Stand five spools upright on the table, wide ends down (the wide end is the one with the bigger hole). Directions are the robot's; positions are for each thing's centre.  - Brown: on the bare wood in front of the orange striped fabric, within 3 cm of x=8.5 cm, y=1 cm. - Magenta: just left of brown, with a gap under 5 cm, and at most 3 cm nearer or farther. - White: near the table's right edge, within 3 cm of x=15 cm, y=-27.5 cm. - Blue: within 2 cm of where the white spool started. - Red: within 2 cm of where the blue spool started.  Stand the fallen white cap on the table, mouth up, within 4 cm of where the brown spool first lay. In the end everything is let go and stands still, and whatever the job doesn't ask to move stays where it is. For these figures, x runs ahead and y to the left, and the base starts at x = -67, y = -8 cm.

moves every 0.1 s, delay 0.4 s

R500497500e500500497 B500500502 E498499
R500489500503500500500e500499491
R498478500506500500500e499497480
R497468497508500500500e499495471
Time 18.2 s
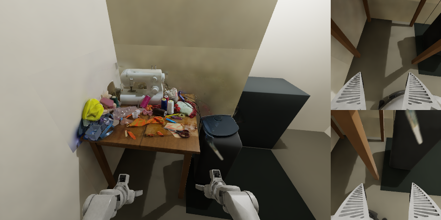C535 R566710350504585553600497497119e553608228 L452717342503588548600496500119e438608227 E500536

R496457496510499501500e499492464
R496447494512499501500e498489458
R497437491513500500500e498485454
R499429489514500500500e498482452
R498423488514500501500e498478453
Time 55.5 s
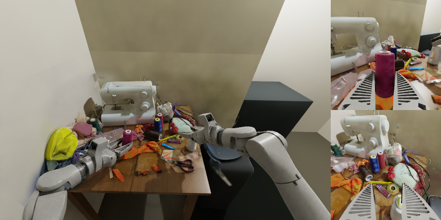C534 R533630389458556572587501550075e588605255 L456639374543534584588504453051e443606220 E500536

R489498508500502500500e493500508 L502501487504502497500e492495489
R491498508500503499505 L501502488504502497500e490495490
R489498508501503500505 L500503487504502497500
R486499508 L500503486504502496500
R489498508501502500500 L500502488503501497500
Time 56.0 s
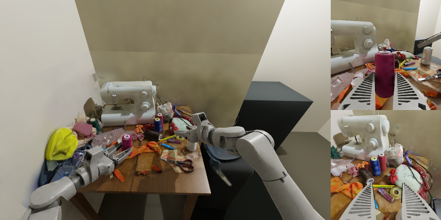C534 R527630392461556574589500546075e583606258 L457640367548525584586502450051e443604215 E500536

R490496509501503500500 L500504489503501497500
R488498508 L500504488504502496500e490497498
R487499508500502500500e492499508 L499506488505502496500e488497500
R490498508501503499500e495498508 L499506489504502497500
R489497508 L500508493502501498500
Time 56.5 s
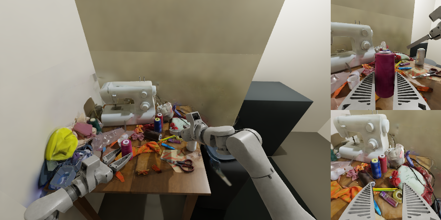C534 R521631395464555575590501543078e578606260 L458642360552518583585501447051e441603212 E500536

R487496509501502500500 L499509498
R486496509501503501500 L498510499
R489497508 L499508500e490499504
R489498508501502500500 L499505501e488499504
R489497509501503500500 L497504500
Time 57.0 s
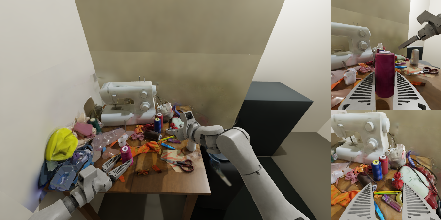C534 R516632397467556576592500540078e573606263 L458647355555513582583499444051e437603212 E500536

R486496509501503500500 L497502500
R486496509e490497509 L498500502
R486496510501503500500e491497509 L498497503502500499522
R486496510501503500500 L498496502502500499522
R485495509501502501500 L498496502501499500513
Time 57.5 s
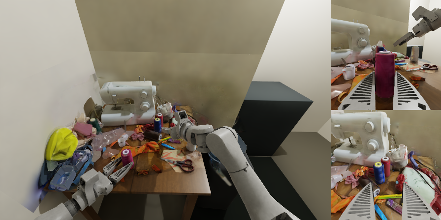C534 R510633400470556577593500536078e566606264 L459652355555513582583499444051e435602213 E500536

R485496509501503501500 L498496502e493498498
R487496509501503500500 L497492499e492496495
R486496508 L495488496
R489496509501502500500 L496488497
R489496509501503500500 L496488497
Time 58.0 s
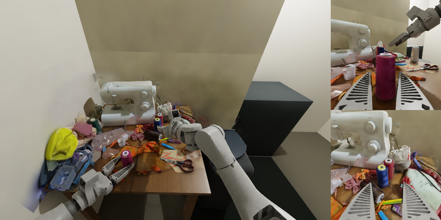C534 R504634403474556579595500531078e560605267 L459651356555511583583500444072e435602213 E500536

R488496508501503500500 L496486496
R488495508e492496506 L496487496
R493495506e498498505 L496487496
R497495504 L496486497
R499496502 L496487497
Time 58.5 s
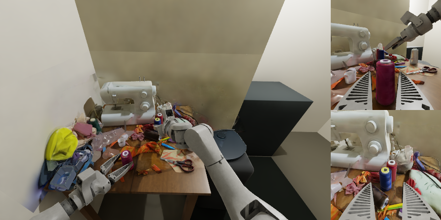C534 R498634405477557579596500528078e554603269 L458645354556511582583500444072e433600210 E500536

R499496502 L496489497
R499496502 L497489497
R499497502 L497489497
L497491498
L497492498
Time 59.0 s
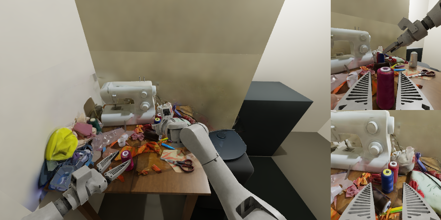C534 R497634407478556580596500527078e553603270 L456639352555511582583500444072e433598206 E500536

L498492498
L498492499
L498493499
L498494499
L498494499e494496497
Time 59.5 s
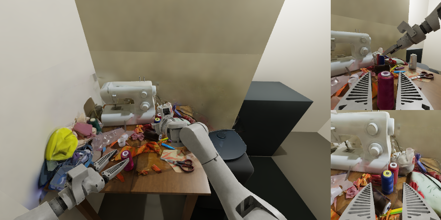C534 R496633407478556580596500527078e553602270 L455635350555511582583500444072e432597203 E500536

L498495500e494496497
Re506500502 L500496499
Re506500502 L500496499
R502500501 L500496499
L499496500
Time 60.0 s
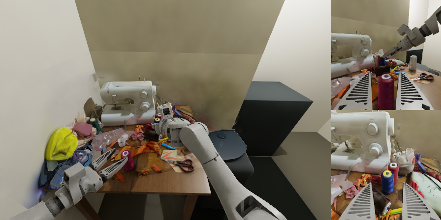C534 R496633407478556580596500527078e553602270 L454632350555512583583500445072e431596202 E500536

L498496500
L498496500
L499496500
L499497500
L498497500
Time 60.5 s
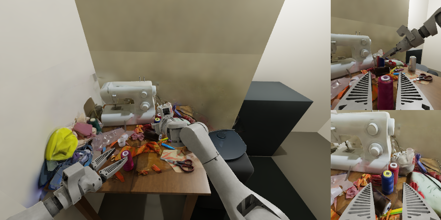C534 R496633407477556580596500527078e554602271 L454631349555511582583500444072e431595201 E500536

L498496500
L499496500
L499497500
L499497500
L499496500
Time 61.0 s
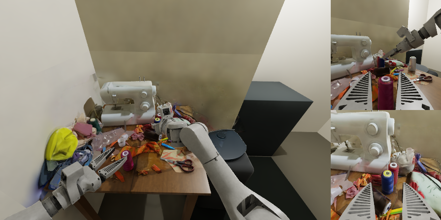C534 R496633407478556580596500527078e554602271 L454630349555511582583500444072e431595200 E500536

L499496500
L498498500
hold
hold
hold
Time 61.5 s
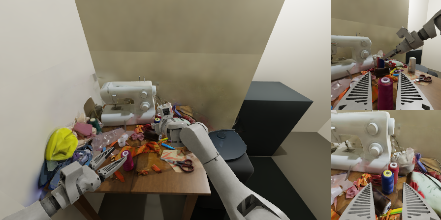C534 R496633407478556580596500527078e554602271 L454628349555511582583500444072e431594199 E500536

hold
hold
hold
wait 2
R496501503500506500500
R492504506501512500500
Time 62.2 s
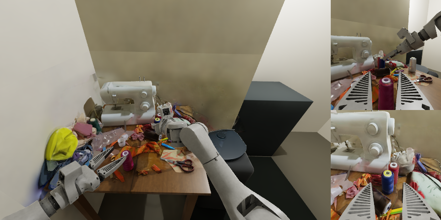C534 R496633407478556580596500527078e552602270 L453628349555511583583500445072e430594199 E500536

R488502504501510501500
R492506505499507501500
R497509509499506500500
R498506511500505500500
R499504511
R499505512
R499504511
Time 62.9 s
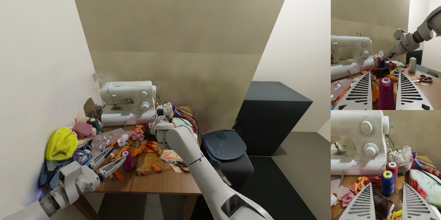C534 R494636410490556582599500512078e544600270 L453628349555511583583500445072e430594199 E500536

R498504512
R498505512
R498504511e504496511
R498503510e505497510
R503503511
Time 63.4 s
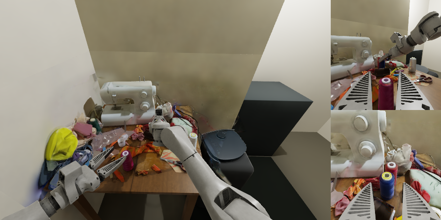C534 R493640416492556583600500509078e541597274 L454628349555511583583500445072e430594199 E500536

R501504510
R498504508
R498501505
R497501504
R497502505
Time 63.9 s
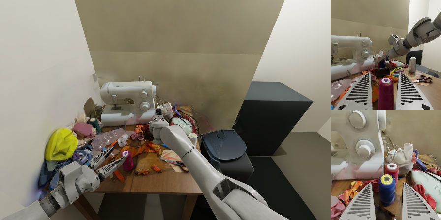C534 R493643420493556583600500509078e542595278 L454628349555511583583500445072e430594199 E500536

R498501505
R499499504501500500495e504499505
R499498502501500500495e505500503
R503499502500500499494
R501499501500500500494
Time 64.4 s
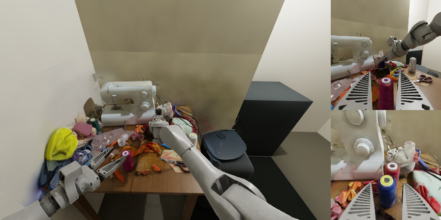C534 R493644423493556583600500509078e541594280 L454628349555511583583500445072e430594199 E500536

R500500500500500500494
R500501499500500500494
R500501499500500500494
R500501499500500500494
R500501499500500500494
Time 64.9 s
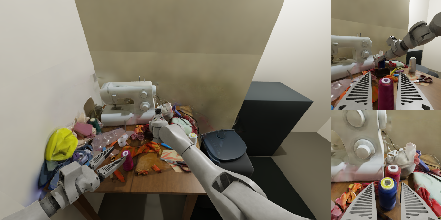C534 R492643423492555583600500509067e542594281 L454628349555511583583500445072e430594199 E500536

R500501499500500500494
R500501499500500500494
R500500500500500500494
R500500500500500500494
R500500500500500500494
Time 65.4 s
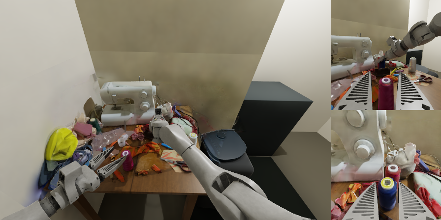C534 R492644423492555583600500509055e542594281 L454628349555511583583500445072e430594199 E500536

R500500500500500500495
R499499500500500500507
R499495500
R500490500
R500487500
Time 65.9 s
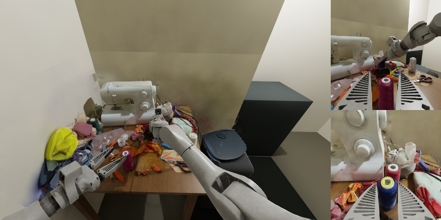C534 R492644423492555583600500509050e542594281 L454628349555511583583500445072e430594199 E500536

R500486500
R500491501
R500495501
R501497501
R501497502
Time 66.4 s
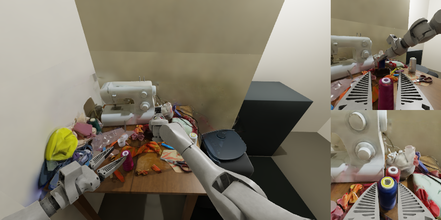C534 R492640423493555583600500509050e542594281 L454628349555511583583500445072e430594199 E500536

R501498502
R501498501
hold
hold
R506499499 L502500503500501502500
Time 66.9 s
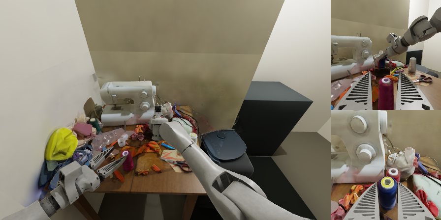C534 R492639423492555583600500509050e542594281 L454628349555511583583500445072e430594199 E500536

R511499496 L503499506500502504500
R514502494 L504499510501504507500
R514505492 L504499513501505509500
R515505492 L505500514500506510500
R515505491 L505500514500506510500
R515505492 L505499514501506510500
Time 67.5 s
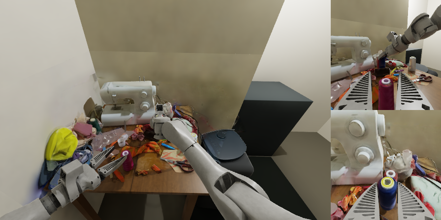C534 R495637423492555583600500509050e544595280 L455628351557514581582504443072e428594201 E500536

R515505492 L505499514501506510500
R514506492 L505500514501506510500
R513508492 L505500514501505510500
R510512493 L505500514500505510500
R507515494 L505500514500506510500
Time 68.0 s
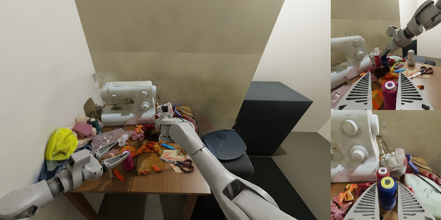C534 R502637420493555583600500509050e549598277 L457628357561523576574516435072e421595209 E500536

R504513496 L504501514501506510500
R501511498 L503501515501505510500
R500509498 L503502515501505510500
R499506498 L503502514501505510500
R499504498500499499522 L502503514500505510500
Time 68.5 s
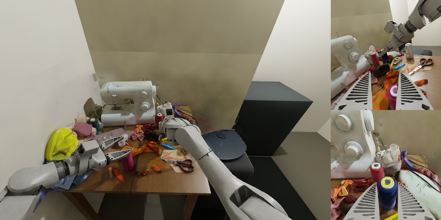C534 R507641418493555583600500509050e552600275 L460629363564533570564528428072e414594218 E500536

R499503498500499499522 L502503514500506510500e483491524
R499503498500499500513 L502502515501506510496e483490525
R499502498 L500502516501505510500
R500496496 L500502516501504510500
R500490495 L501502514501504510500
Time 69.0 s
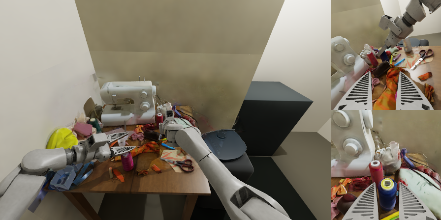C534 R507643418492555583600500509063e553601274 L462630369564542564553537424072e408593228 E500536

R501490495 L501501512501504508500
R502491495 L500501512501504508500e489489520
R501492495 L500501512500504508500e489487520
R501492495 L498500512501503507500
R501494496 L498500510501502506500
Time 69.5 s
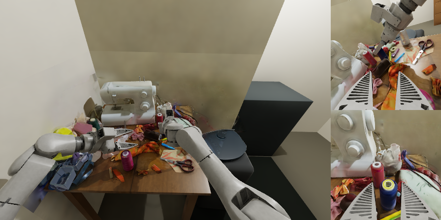C534 R506640417492555583599500510070e553601274 L465632375562551559539545420068e403589239 E500536

R501494496 L499501508501502506500
R500495496e494500497 L499501508500502505500
R500495496e493500497 L499500508500502505500e493489514
R499496496 L498500508501502505500e492488513
R500496497 L497499507501502504500
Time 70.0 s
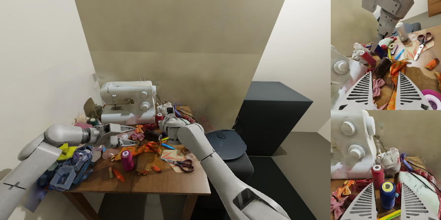C534 R507635415492555583600500510070e553601273 L466633380559558556529549418068e399585248 E500536

R501496498 L499499506501502503500
R502498498 L500498505
R502498498 L500499504500501503500
R502498498 L500500504500501503500
R501498498 L499499505501501503500e495491508
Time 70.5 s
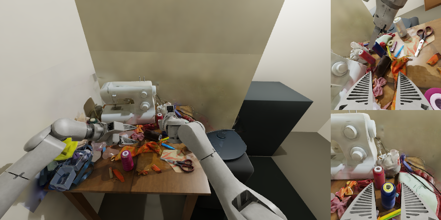C534 R506632414492555583599500510070e551601273 L466634382557562554523551417068e397581253 E500536

R500499497e494500497 L498500504501501503500e495491507
R500499497e493500497 L497499504
R499499497 L499499504500501501500
L499500504500501502500
R501499499 L500499504
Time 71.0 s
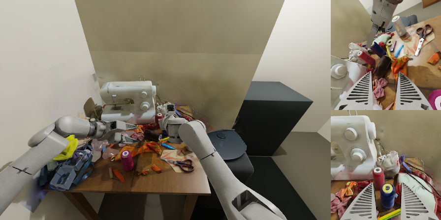C534 R507630413492555583600500510070e551601273 L467635384556564553518552417068e396580256 E500536

R501499499 L500499504501501502500
R502498499 L498500504e497493506
R502498498 L498500503500501503500e496492506
R502498498 L498499504
R501499498 L499498504501501502500
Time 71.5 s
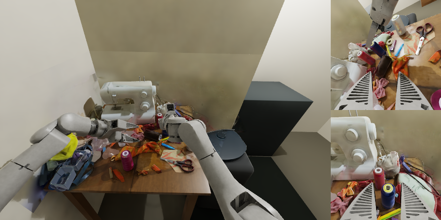C534 R506630413492555583599500510070e549601272 L468635385556565552517552416068e395578258 E500536

R501499499 L499500503
L498500503
L499499502
L499499502e498496503
Le498496503
